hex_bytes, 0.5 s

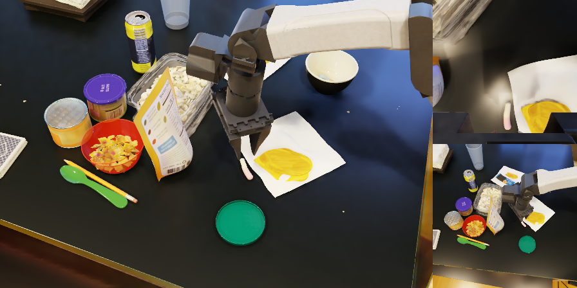R 56 654 535, -4 99 12, 95 0 32, 27. Camera 712, 0 76 65, 100 0 0

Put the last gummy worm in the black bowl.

7F180C813800800800A14
